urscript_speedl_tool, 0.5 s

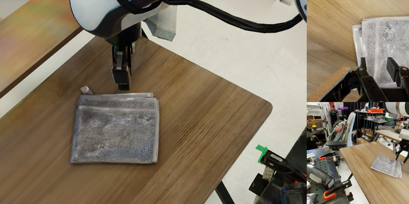R -58 748 646, 2 100 -9, -5 -9 -99, 39. Camera 831, 0 79 62, 100 0 0

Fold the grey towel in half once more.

speedl(in_tool([-0.002, -0.005, 0.012, -0.02, 0.00, -0.02]), a=5)
rq_move(143)
